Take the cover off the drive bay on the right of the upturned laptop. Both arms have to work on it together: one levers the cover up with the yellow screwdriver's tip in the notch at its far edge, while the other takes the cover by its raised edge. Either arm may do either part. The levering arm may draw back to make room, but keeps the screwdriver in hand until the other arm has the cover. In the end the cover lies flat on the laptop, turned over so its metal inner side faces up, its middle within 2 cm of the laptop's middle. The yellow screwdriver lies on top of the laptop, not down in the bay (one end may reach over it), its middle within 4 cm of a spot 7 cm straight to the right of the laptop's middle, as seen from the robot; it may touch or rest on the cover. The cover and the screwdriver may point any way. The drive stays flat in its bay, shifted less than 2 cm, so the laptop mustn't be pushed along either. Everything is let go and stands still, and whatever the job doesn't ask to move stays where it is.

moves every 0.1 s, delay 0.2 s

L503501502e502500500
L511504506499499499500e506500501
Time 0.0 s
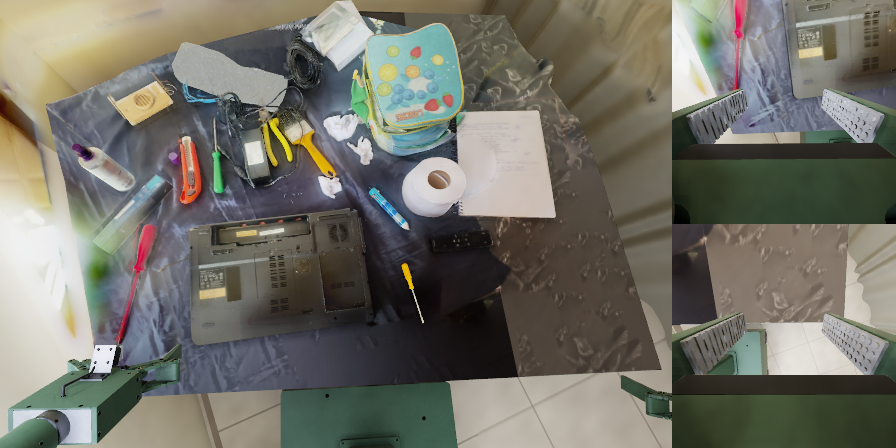C574 R647668224500596526600500502087e654653177 L431664238501596530600499500087e426648183

L522509511498499498500e511500503
L533513516498499498500e517500504
L542516519497498498500e523499505
L551518521497498498500e527498506
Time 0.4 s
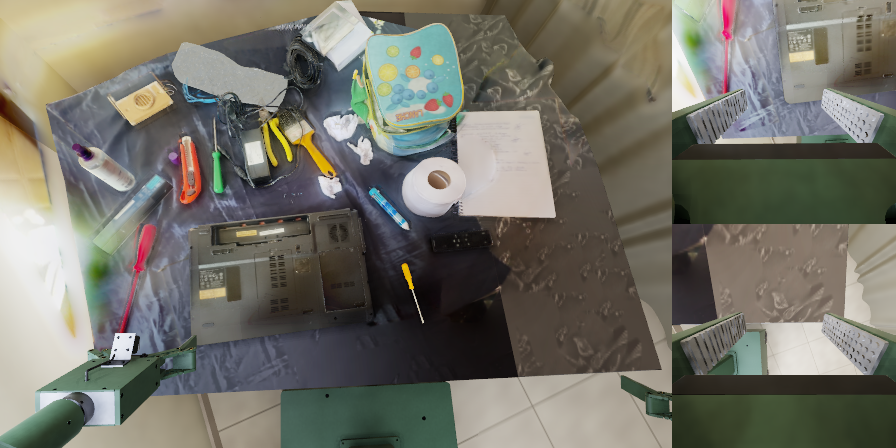C574 R647668224500596526600500502086e654653177 L442668245503596527600497502087e432647184

L559519522498498498500e530497505
L566520521e533495505
L571519519500500501500e536493505
L574516517502500502500e538491505
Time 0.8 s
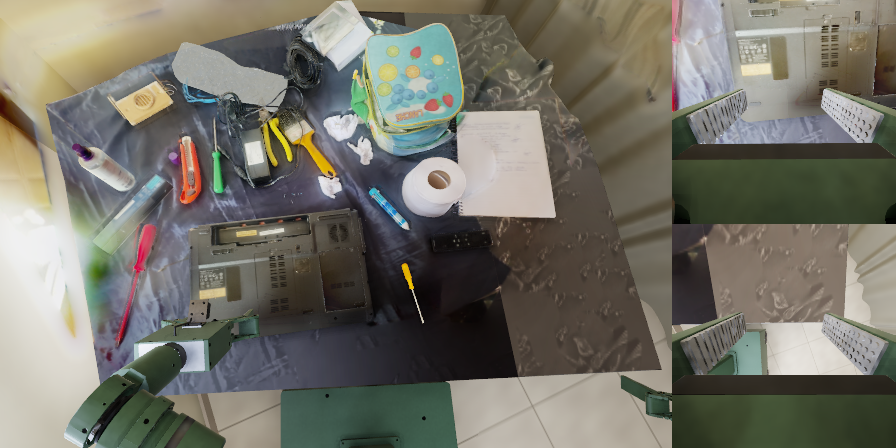C574 R647668224500596526600500502086e654653177 L466676255504597525600494505087e444646186

L577513515504500502500e538489503
L578509513506502502500e538487502
L576505511508503502500e536486501
L572501509509503501500e535485500
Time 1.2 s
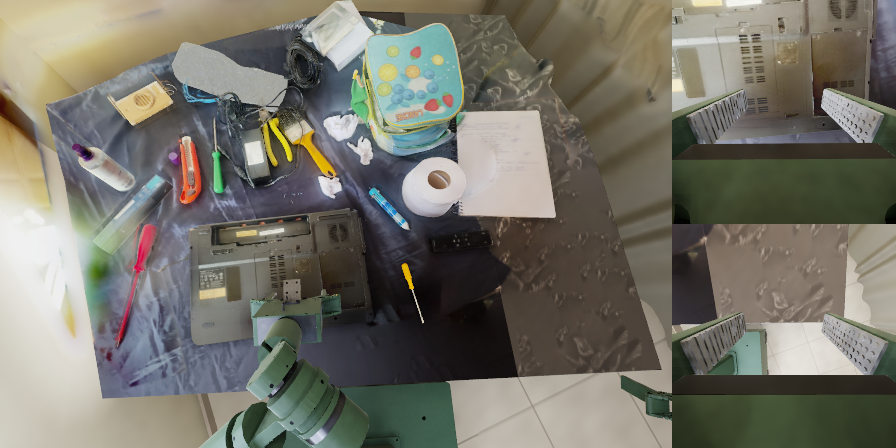C574 R647668224500596526600500502086e654653177 L504682264501594533600498503087e462641189

L568496507509503501500e533484499
L562493505510503501500e530483499
L555490504510504501500e525485498
L547490502509504500500e522486498
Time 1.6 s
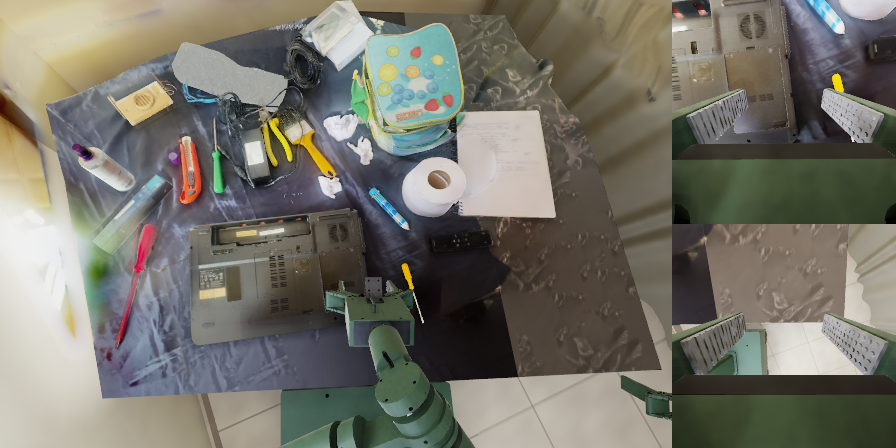C574 R647668224500596526600500502086e654653177 L530681268501589545600499499087e474635189

L538490502508503500500e517489498
L526493501505502500500e513491498
L515495500503501500500e507495499
L505498500e502498500
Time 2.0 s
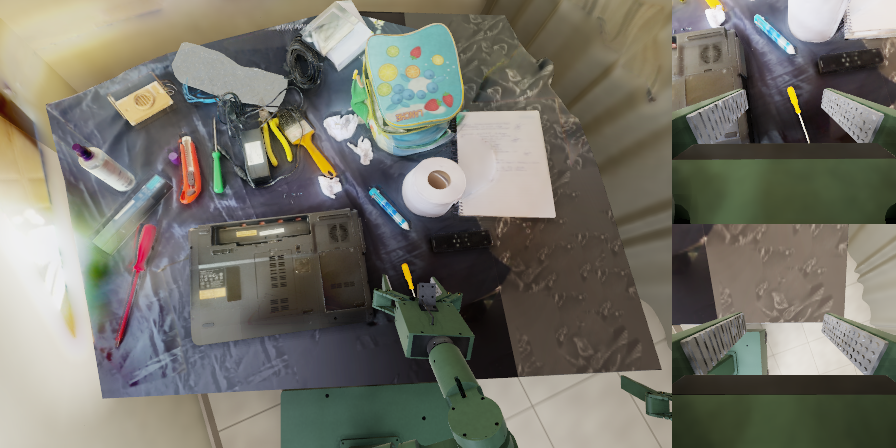C574 R647668224500596526600500502086e654653177 L548677270503583555600500494087e482630188

hold
hold
hold
hold
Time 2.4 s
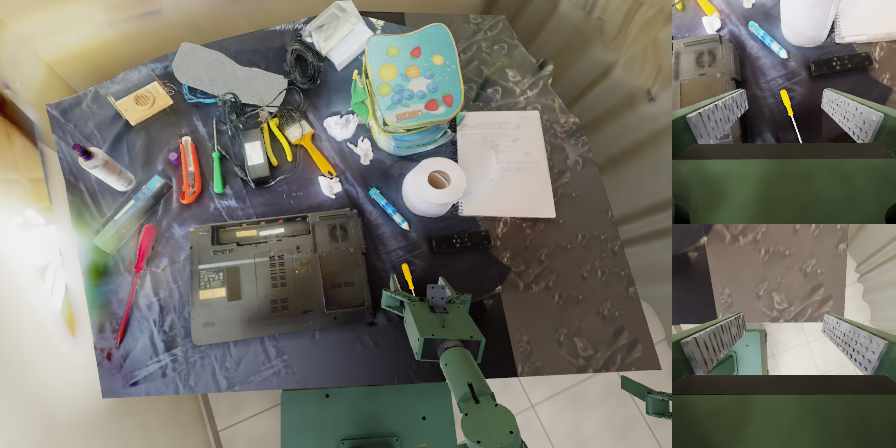C574 R647668224500597526600500499086e652654177 L548677270503583556600500494083e483629188

R500500500500508502500 L500504501500500500468
R500500500500516504500 L500507502500500500468
R499500500500517505500 L500508503500500500476
R499500500500517505500e498500500 L500509503
R500500500500518505500e499500500 L500509502500500500507
R501500500500517505500 L500508502e503503494
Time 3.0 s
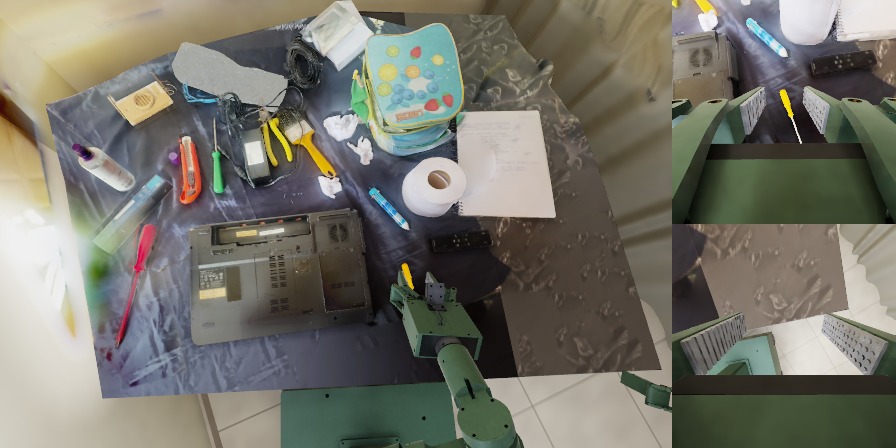C574 R647668224500597526596508472086e649654178 L549680271503583556600500494052e483630188

R499500500500517505500 L500508503e503503494
R499500500500518504500 L501509502
R500500501501517504500 L501509502
R500500501501517505500 L500509502
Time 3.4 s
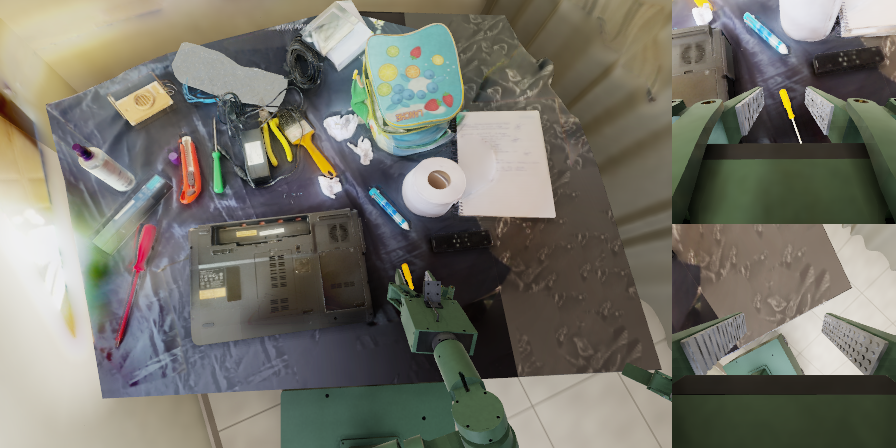C574 R647668224500597526583514447086e646654178 L549684273503583556600500494053e483630187

R499500500500518505500 L500508503
R499500500500517505500 L500508503
R499500500500517505500 L500508502
R499500500500517505500 L500508502
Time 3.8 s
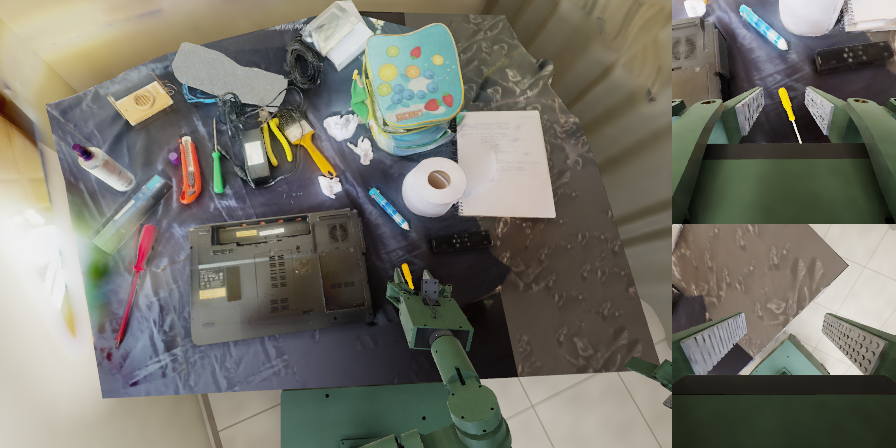C574 R647668224500596526564520426086e641654178 L549688274504583556600500494053e483630187

R500500500500509503500 L500505502
R500500500500508502500 L500504502
R500500500500512503500 L501505502
R499500500500511503500 L500505501
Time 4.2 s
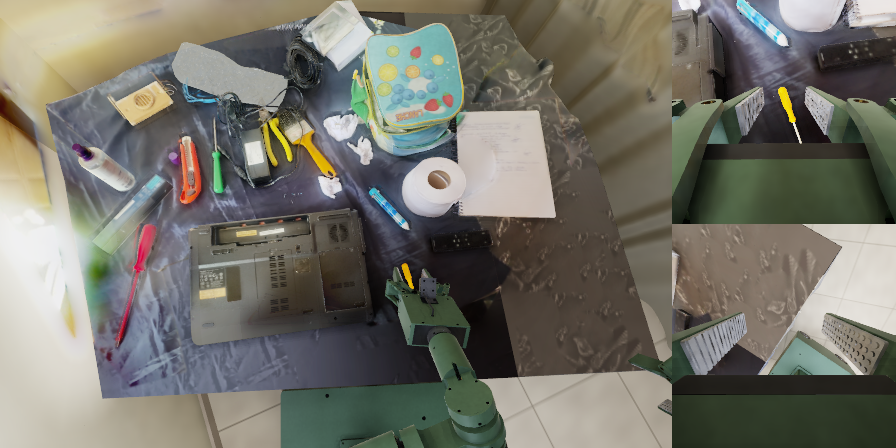C574 R647668224500597526551523417086e638654179 L549690274503583556600500494053e483630187

R499500500500510503500 L500505501
R500500500500510503500 L500505502
R500499500500509502500 L500504502
R500499500500507502500 L500503501
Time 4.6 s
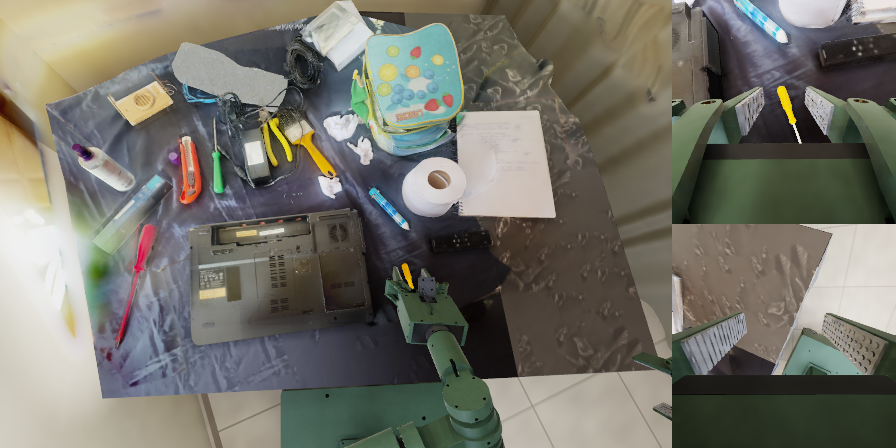C574 R647668224500597526535524409086e636654179 L549692275503583556600500494053e483630187

R500500501500507502500 L500503501
R500500501500507502500 L500503501
R499500500500503501500e497500499 Le500500500
R499500500500503501500 L500502500
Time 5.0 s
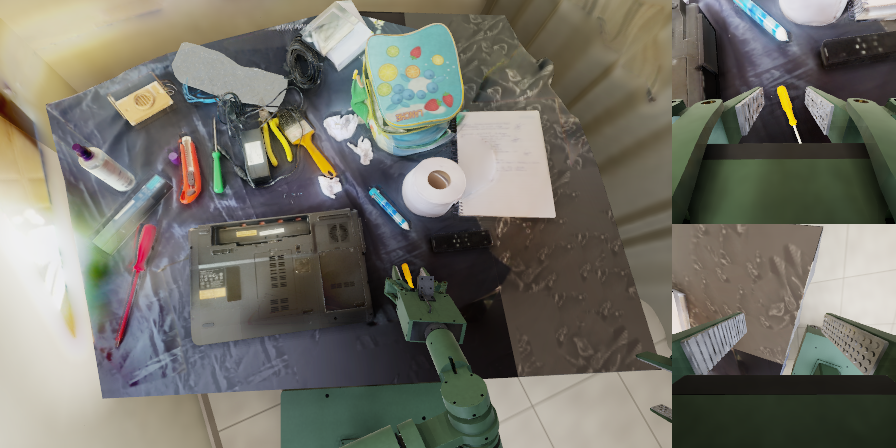C574 R647668224500597526523525406086e634653180 L549694276503583556600500494053e483630187

R500500500500505501500 L500503501
R500500500500505501500 L500502501
R500500500500505502500 L500502501
R500500500501504501500
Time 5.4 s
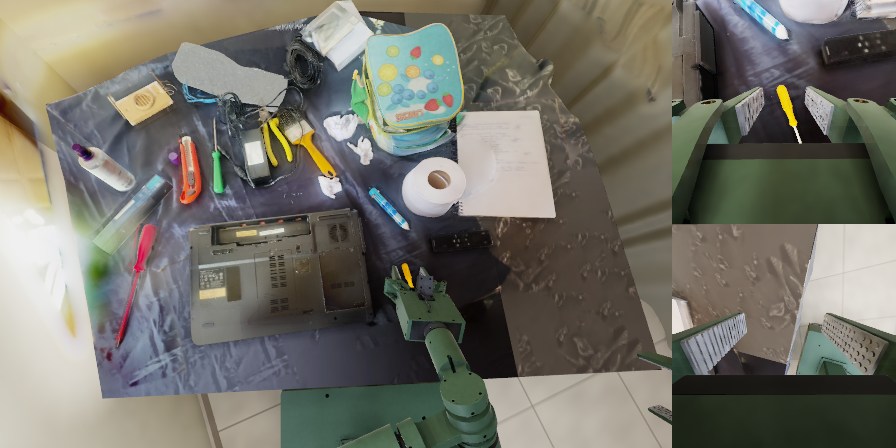C574 R647668224500597526516525405086e633653180 L549694276503583556600500494053e483630187

R500500500501503501500 L500501500
R500500500500504501500 L501502500
R500500500500505501500e491498503 L500503501
R499500500500505502500e490498503 L500502501
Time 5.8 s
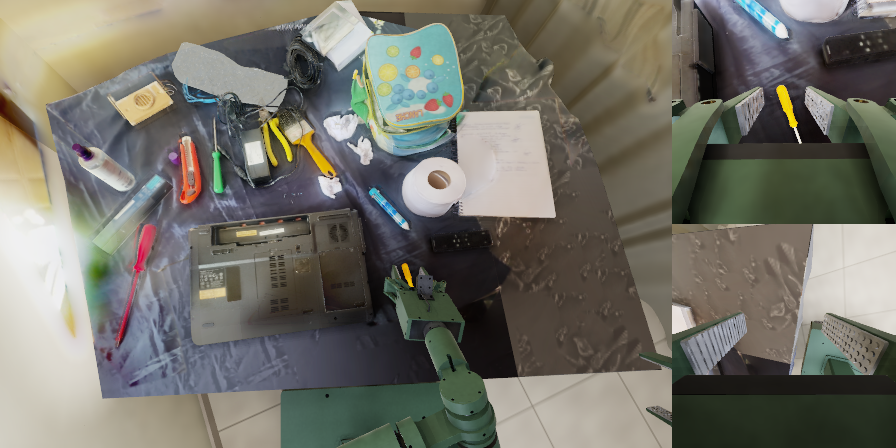C574 R647668224500596526510526404086e631653180 L549695276503583556600500494053e483630187

R499500500500504502500 L500502501
R500500500500504501500 L500502501
R500500500500505501500 L500502500
R500500500500504501500 L500502500
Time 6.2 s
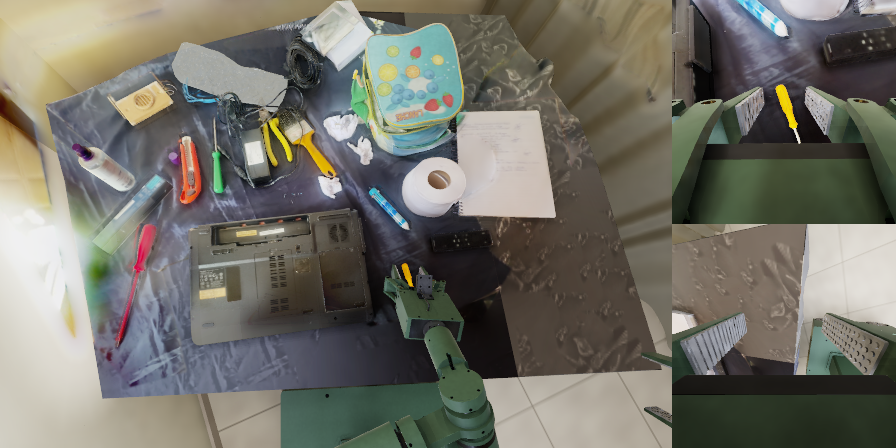C574 R647668224500596526503526404086e629652180 L549696277503583556600500494053e483630187

hold
Re495498502
Re495498502
hold
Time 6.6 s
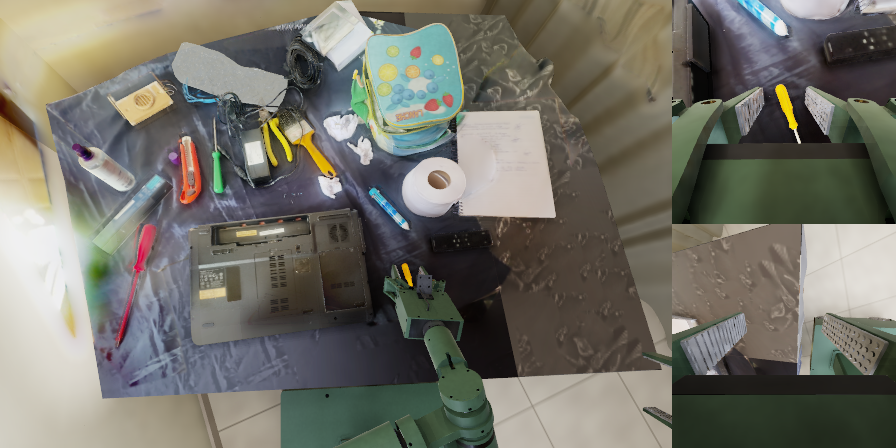C574 R647668224500596526500526404086e628652180 L549696277503583556600500494053e483630187

hold
hold
L500500500500500500495
L500500500500500500495
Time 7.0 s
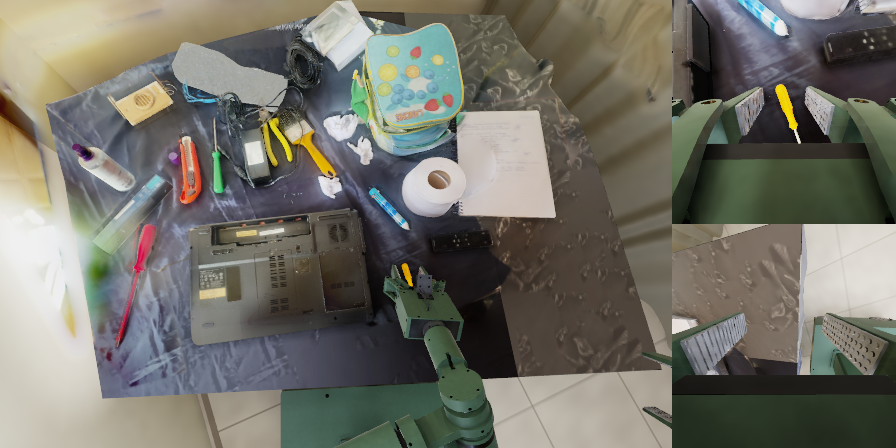C574 R647668224500596526500526404086e627652180 L549696277503583556600500494053e483630187

L500500500500500500495
L500501500500500500491
L499501500500500500491
L499501500500499500491
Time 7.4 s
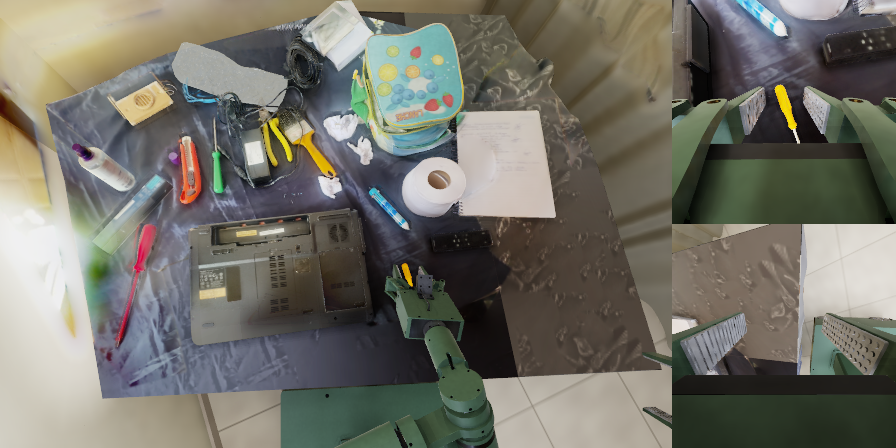C574 R647668224500596526500526404086e627652180 L550696277504583556600500494044e483630187

L498501500500500500491
L499500500500500500491
L499500499500500500491
L500500499500500500491
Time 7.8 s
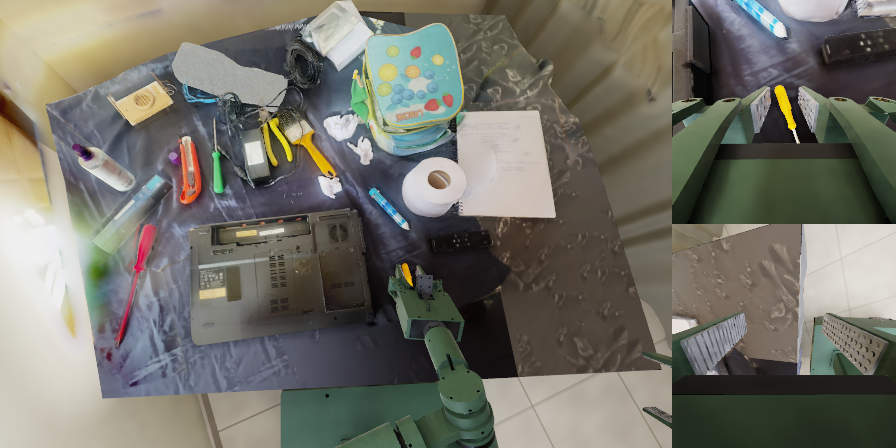C574 R647668224500596526500526404086e627652180 L549696276504583556600500494030e483630187

L500499499499500500491
L500500500499500500491
L500500500500500500491
L500500500500500500491
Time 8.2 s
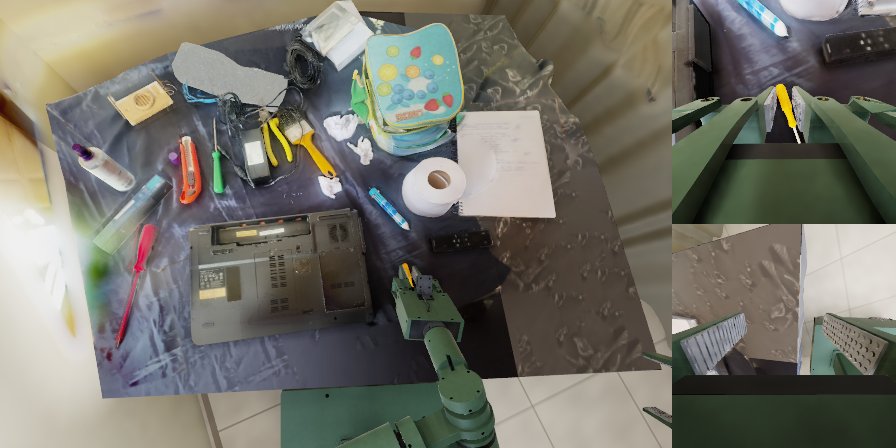C574 R647668224500596526500526404086e627652180 L549696276504583556600500494019e483630187

L500500500500500500493
L500500500500500500495
L500500500500500500495
L500500500500500500495
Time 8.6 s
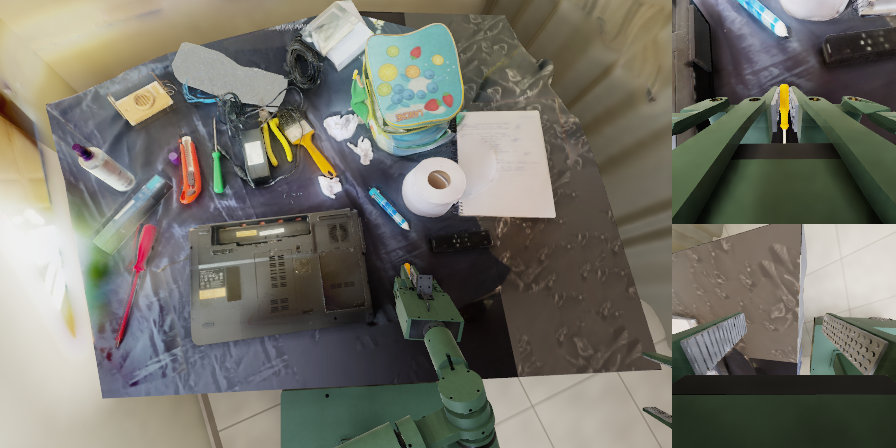C574 R647668224500596526500526404086e627652180 L549696276504583556600500494011e483630187

L500500500500500500505
hold
hold
hold
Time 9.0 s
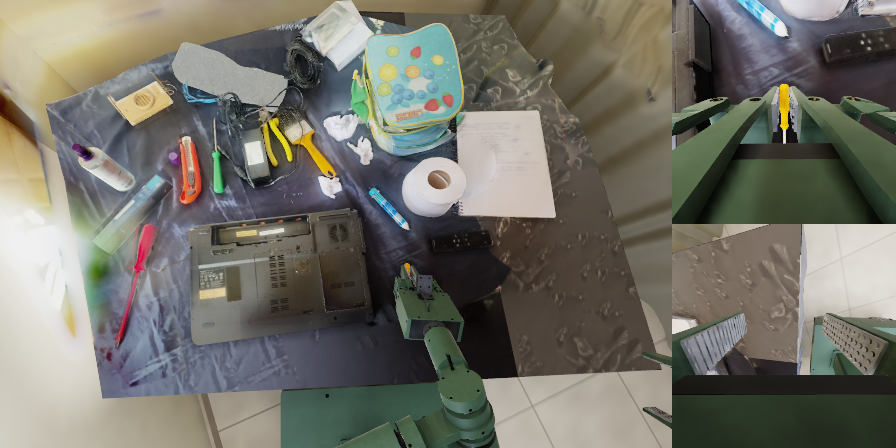C574 R647668224500596526500526404086e627652180 L549696276504583556600500494011e483629188

L495479506e500496505
L485440515e498488514
L485434515e498486515
L494469507e500493507
L500494502
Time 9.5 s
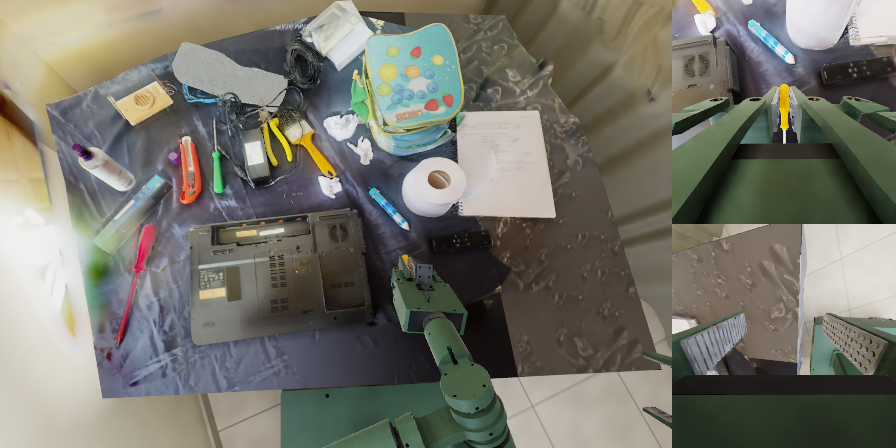C574 R647668224500596526500526404086e627652180 L544676280504583555600500494011e482627191

hold
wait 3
L497500503502499500500e499502500
L487501514505496500500e494506500
L475502526509492500500e489510500
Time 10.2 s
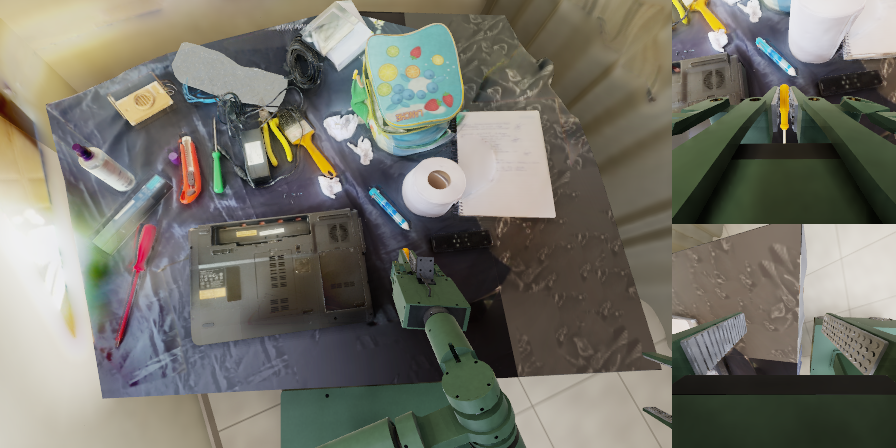C574 R647668224500596526500526404086e627652180 L543675283503581558600500496011e480628192

L466500534514490500500e483515499
L460498538517490500500e478519498
L456495538519490500500e475521497
L457491535521492500500e471522495
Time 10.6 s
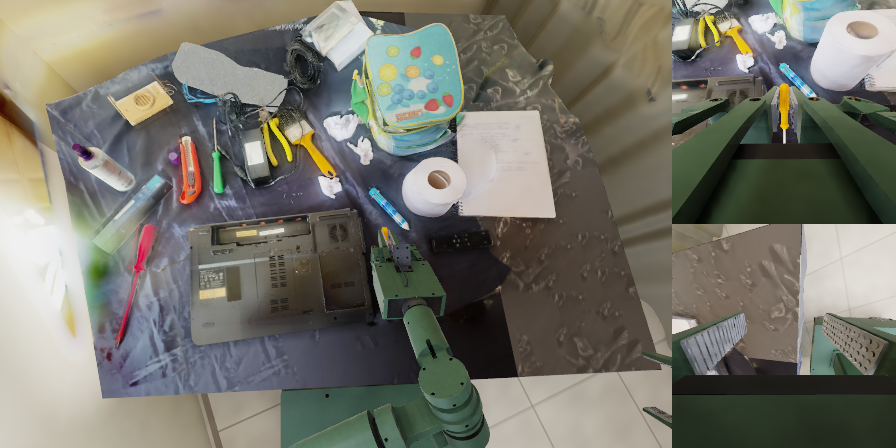C574 R647668224500596526500526404086e627652180 L527674298493566575599499511011e472634190

L461488529522495500500e469522494
L468486521521498500500e468521492
L476487514520501501500e469519491
L483489507518504501500e470516491
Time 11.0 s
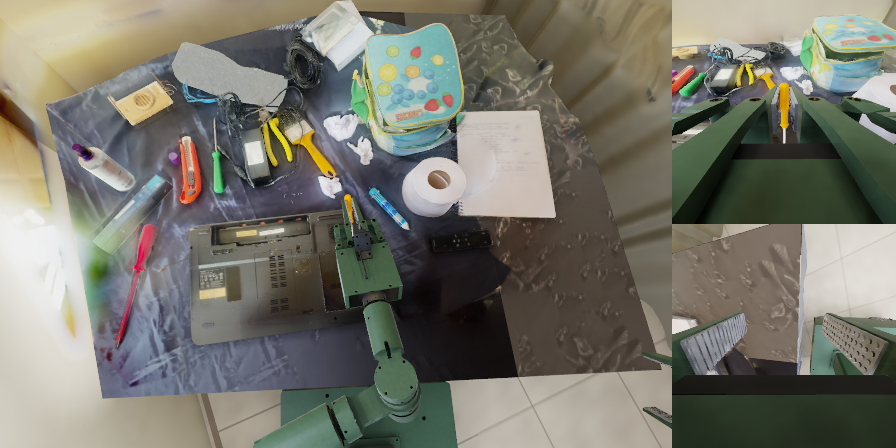C574 R647668224500596526500526404086e627652180 L512668309487540591599495516011e462642188

L490491500514505501500e473514491
L496494497511505501500e479510492
L499497496508505500500e484507494
L499499497504503500500e490504497
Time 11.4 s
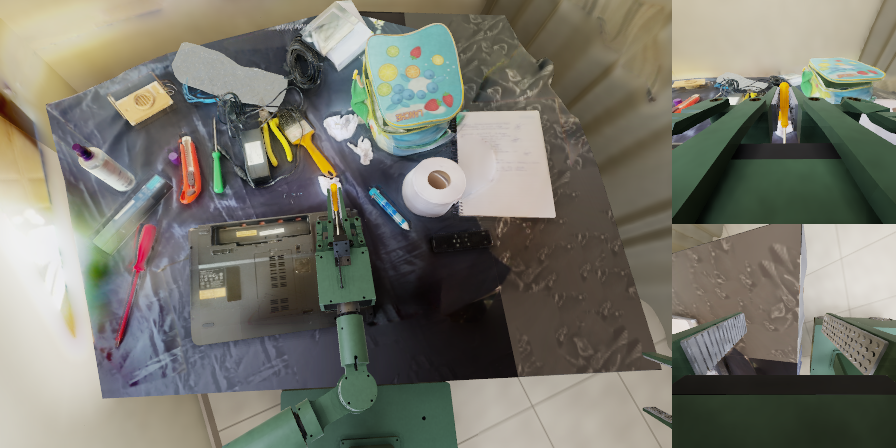C574 R647668224500596526500526404086e627652180 L508663310494518598600494508011e451648184

Le497501499
hold
hold
hold
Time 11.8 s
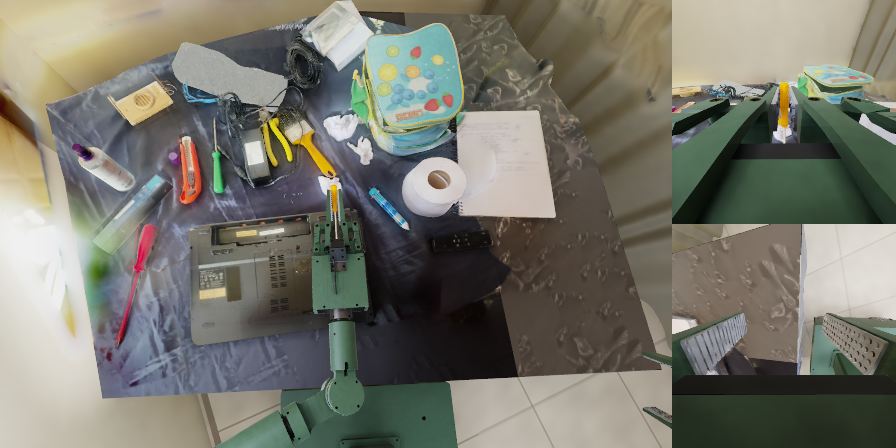C574 R647668224500596526500526404086e627652180 L508663309496514599600494505011e447649183

hold
R499500502e500500501
R498500506501501500500e500500501
R497500511501502501500e501500500
R495501515502502502500e502500501
R493501520503503502500e502501499
R489501524503503503500e502500500
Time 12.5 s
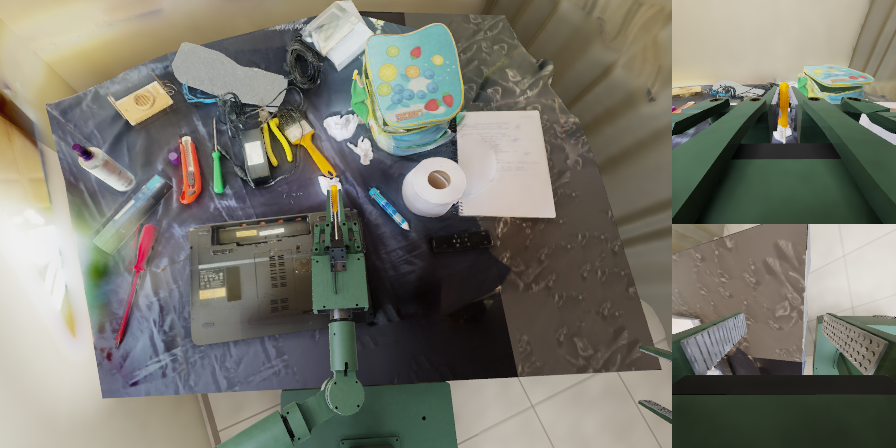C574 R645668230499596529496529404086e627652180 L508663309496514599600494505011e447649183

R486502527503503504500e502500500
R482503529503505506500e503501500
R477504531503505508500e503501499
R472505532503505509500e503501499
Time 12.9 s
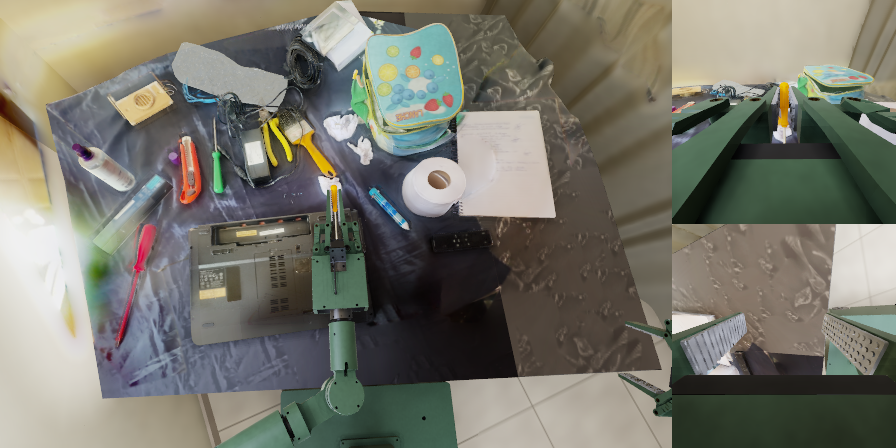C574 R638669241494594534489533406086e628652180 L508663309496514599600494505011e447649183

R466506531502506511500e503501499
R461508529501507513500e504501499
R458508528499508515500e504501499
R454508524497508517500e504500500
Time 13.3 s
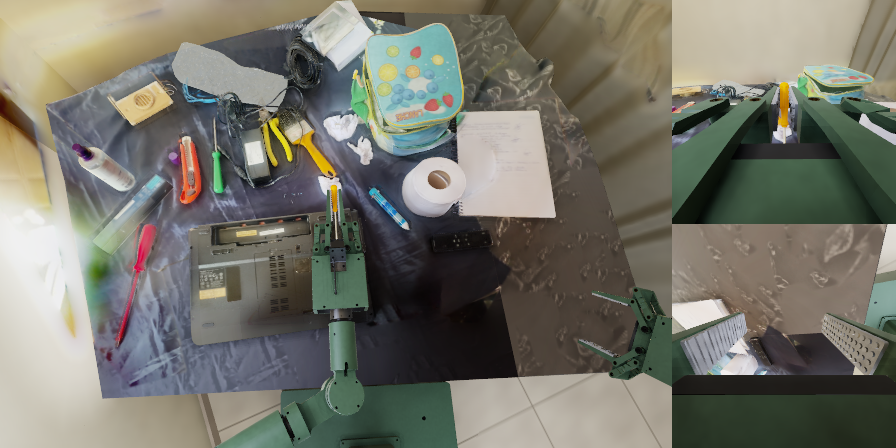C574 R622671255481590538474533409086e630653180 L508663309496514599600494505011e447649183

R450508521497509518500e504501498
R448509518495510520500e504502497
R447508513492510521500e504501499
R447506510489511521500e504500500
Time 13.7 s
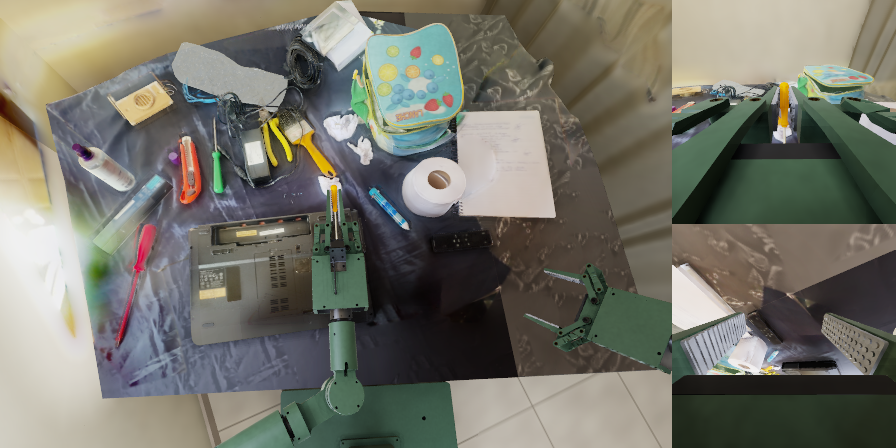C574 R596675265457583536451512414086e632653179 L508663309496514599600494505011e447649183

R448505508487511522500e504500500
R450503505486512523500e504501498
R453501503484513522500e504501497
R456500502483513521500e504501498
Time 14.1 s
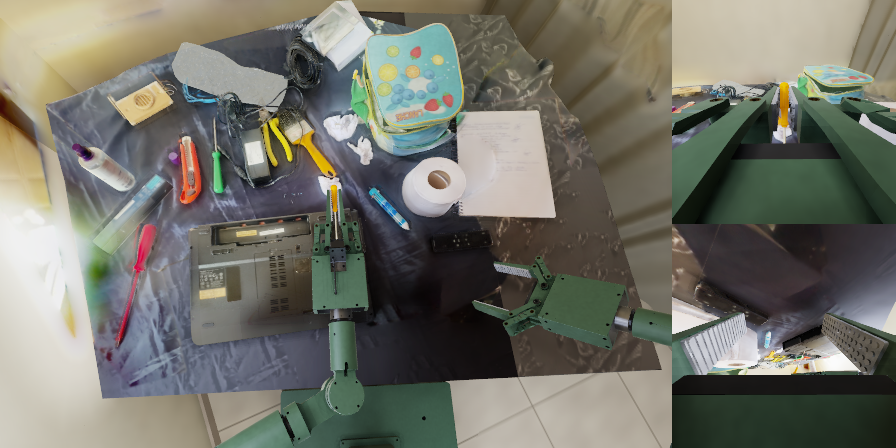C574 R575676268438573530438479424086e633653179 L508663309496514599600494505011e447649183

R460499502482513521500e504501498
R465498502481512521500e504501499
R470497503480512519500e503500499
R474497503480512518500e503500499
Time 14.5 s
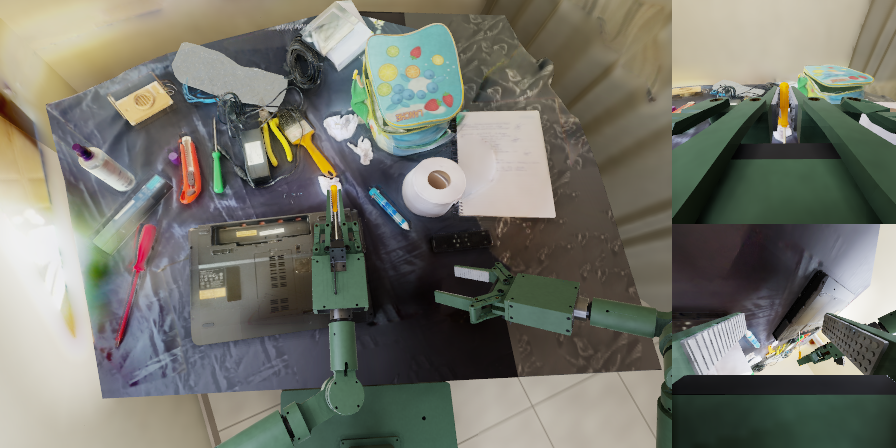C574 R556675268422557525439439449086e635654178 L508663309496514599600494505011e447649183

R478496504481511517500e503501498
R483498505482510515500e503500499
R486498506484509513500e503501499
R489498505485508511500e502501499
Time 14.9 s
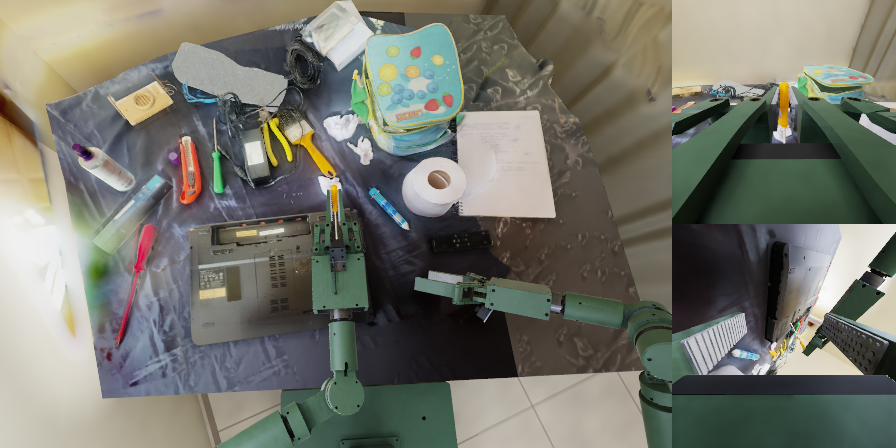C574 R546673270413544524452414483086e636654178 L508663309496514599600494505011e447649183

R492499505487507510500e502501499
R495500504490505508500e502501498
R497500502493504505500e501501499
R498500502496502503500e500501499
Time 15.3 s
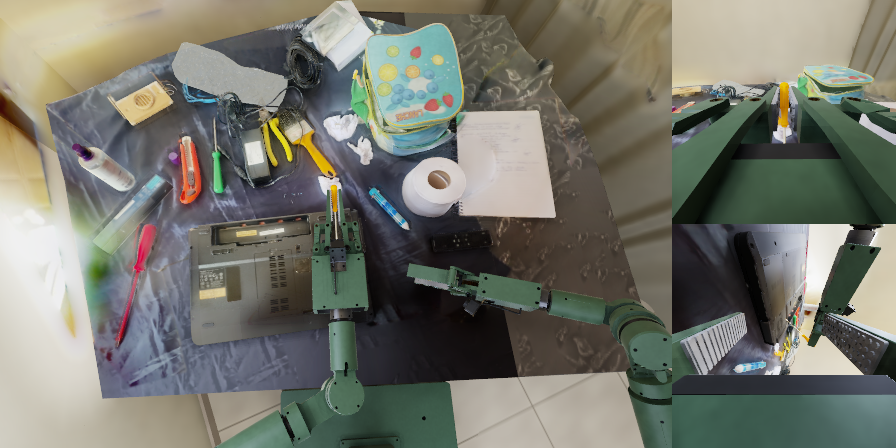C574 R542672272410535525466406507086e637654178 L508663309496514599600494505011e447649183

Re500500500
hold
hold
hold
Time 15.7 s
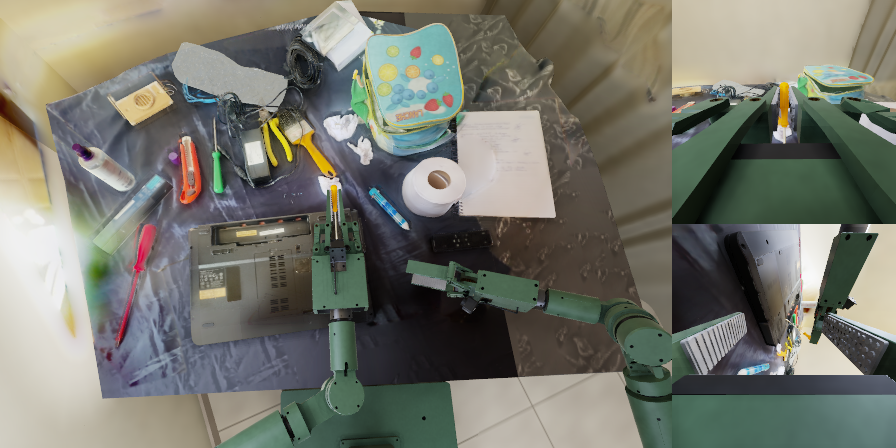C574 R541672273409534525467406510086e637654178 L508663309496514599600494505011e447649183

hold
L500502498
L500504497
L500504497e508507486
L500504497501499500500e511509482
L499505497
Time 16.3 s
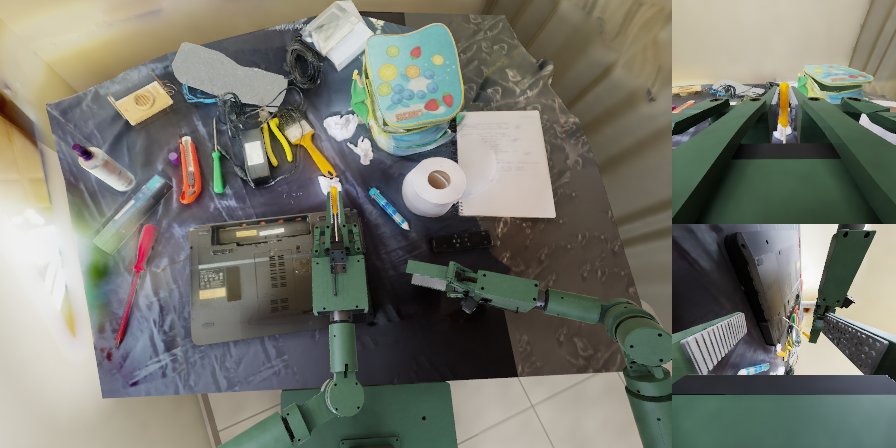C574 R541672273409534525467406510086e637654178 L508664308496513599600494505011e448650181

L500503498
L500502498
L500502499e508505486
L500502499e509506484
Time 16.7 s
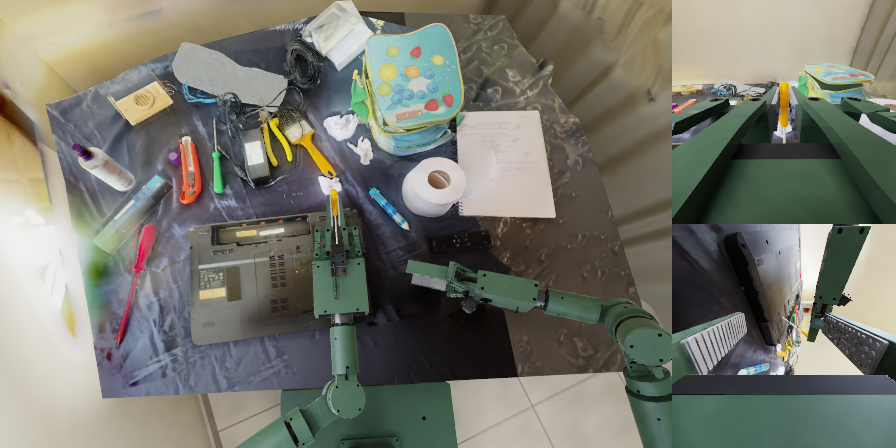C574 R541672273409534525467406510086e637654178 L508665307495513599600494505011e451652176

L499504497
L500502498
L500502498
L500502498
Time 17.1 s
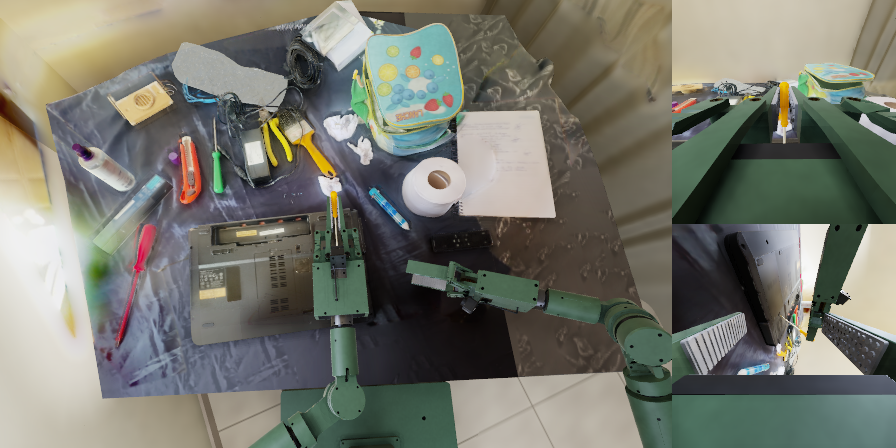C574 R541672273409534525467406510086e637654178 L508666306495513599600494506011e453654173

L500502499e505503492
L500501499e506503491
L500502498
L500503498
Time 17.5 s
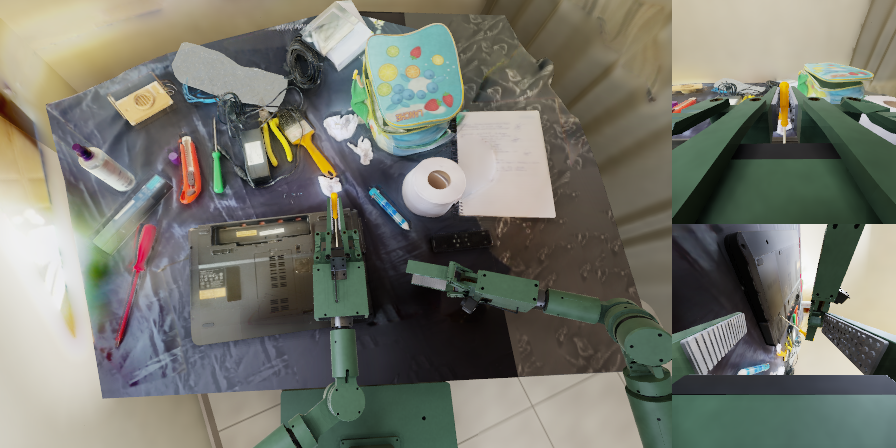C574 R541672273409534525467406510086e637654178 L508666306495513599600494506011e454654172

L500503498
L500503499
L500502499
L500502498
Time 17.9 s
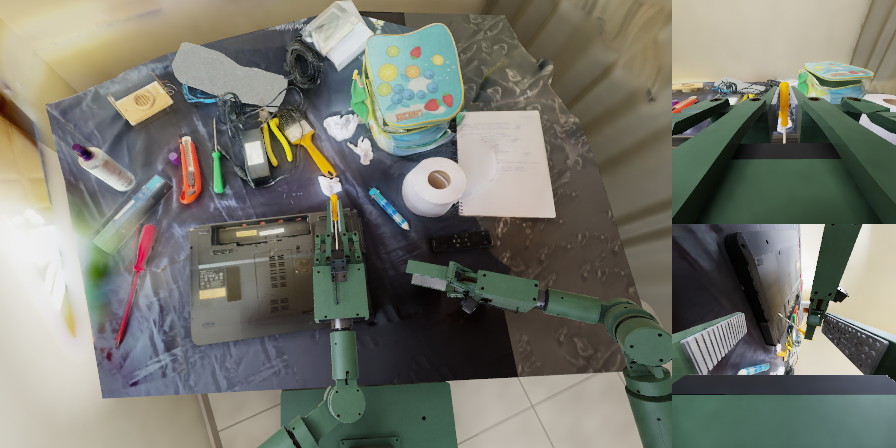C574 R541672273409534525467406510086e637654178 L508667305495513599600494506011e454654171

L500502498
L500503499
L500502499e503501495
Le503501495
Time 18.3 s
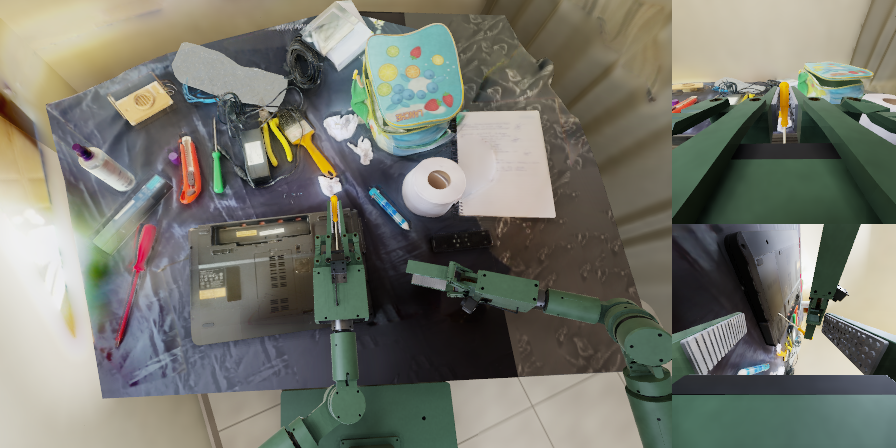C574 R541672273409534525467406510086e637654178 L508667305495513599600494506011e454655170

L500502499
L500502500
hold
hold
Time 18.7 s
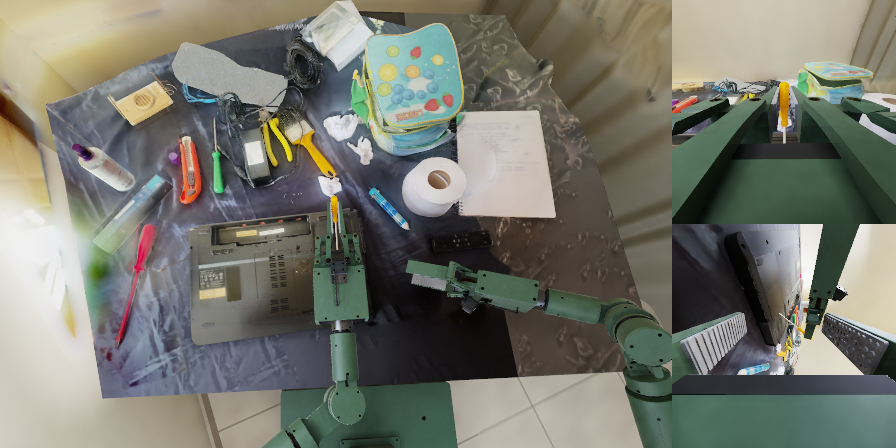C574 R541672273409534525467406510086e637654178 L508668305495513599600494506011e455655169

hold
R498501499502500500460 L500502501498500500500
R497502498503500500460 L500503503495500499500
R496503497502500500465 L500505506492500499500
R496503498502500500485 L500507508489500499500
R496503498502500500500 L499508509487500499500
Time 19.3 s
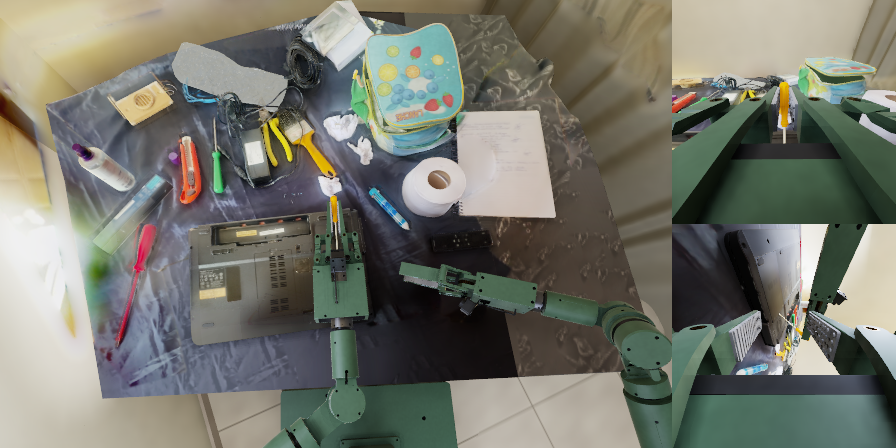C574 R540673272409533527467406506038e636655176 L508670306495523597600493506011e458654170

R496504498502500500500 L500509509486500499500
R496504498503500500500 L500509508486500498500
R496503498 L501509508486500498500
R496503498502500500500 L501509508486500498500
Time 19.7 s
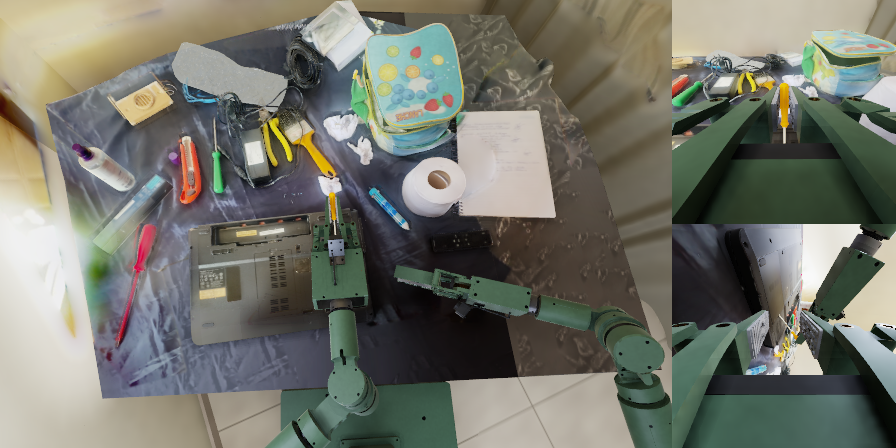C574 R539674271409532528468405503039e635655175 L507675309496541591599493508011e463650173

R496503498503500500500 L501509507486500498500
R496503497503500500500 L501509506487500498500e503483526
R496503498 L502508505487501498500e499482528
R496504498502500500500 L499504504490499495500
